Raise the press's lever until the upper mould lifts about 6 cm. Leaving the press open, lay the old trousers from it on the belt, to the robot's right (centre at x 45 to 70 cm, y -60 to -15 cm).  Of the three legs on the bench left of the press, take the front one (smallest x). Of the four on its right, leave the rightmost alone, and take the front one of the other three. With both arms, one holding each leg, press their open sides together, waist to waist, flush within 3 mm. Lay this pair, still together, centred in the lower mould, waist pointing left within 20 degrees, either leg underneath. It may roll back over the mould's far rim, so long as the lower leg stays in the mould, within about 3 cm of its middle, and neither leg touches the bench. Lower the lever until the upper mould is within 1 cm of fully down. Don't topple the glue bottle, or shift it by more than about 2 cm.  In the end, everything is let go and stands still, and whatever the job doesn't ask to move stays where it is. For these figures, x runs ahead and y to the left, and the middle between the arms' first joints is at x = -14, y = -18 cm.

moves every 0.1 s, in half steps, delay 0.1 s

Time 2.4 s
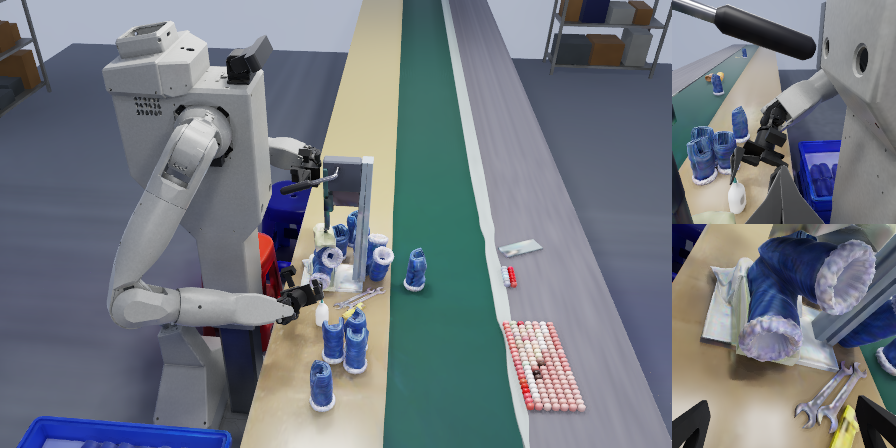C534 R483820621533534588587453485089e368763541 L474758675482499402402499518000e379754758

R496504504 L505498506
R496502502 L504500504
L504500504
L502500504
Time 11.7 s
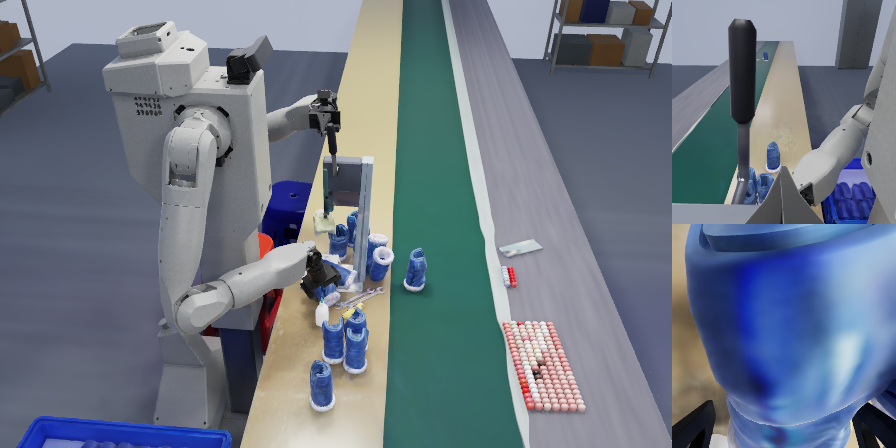C534 R496835630523594524584468544083e401775546 L493704668490505401400500510000e418761764

R499508506500498502460
R496504504500498502460
R496502502500500500460
R494502503500500500460
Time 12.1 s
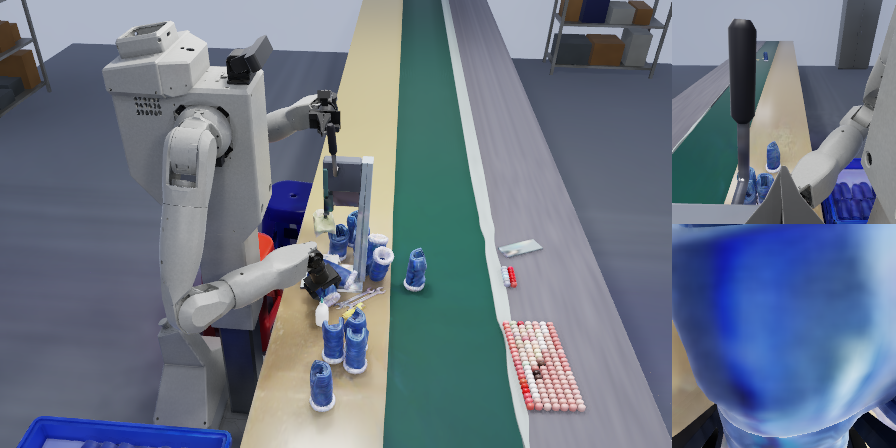C534 R497836630523594524584468545070e401776547 L493704668490505401400500510000e418761764

R494502503500498500460
R496502502
R496502502
R498488500
R500472500
R504468498
R510462499
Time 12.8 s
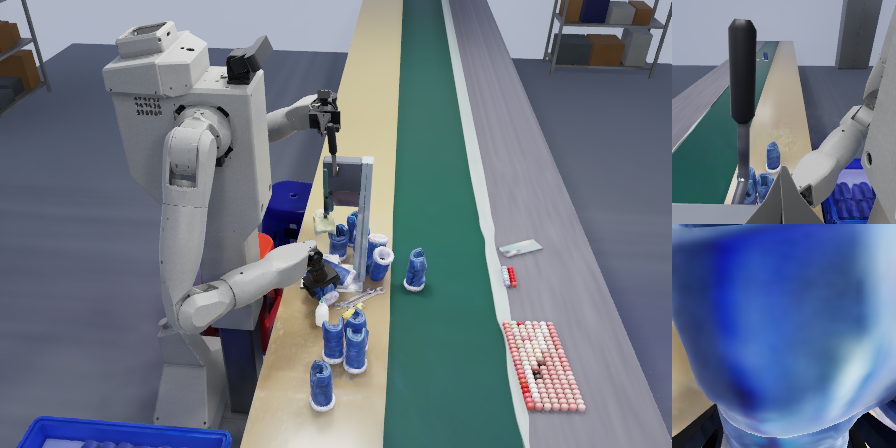C534 R495834631521595524584470546070e402776547 L493704668490505401400500510000e418761764

R513470494
R511478493
R511488493
R509492495
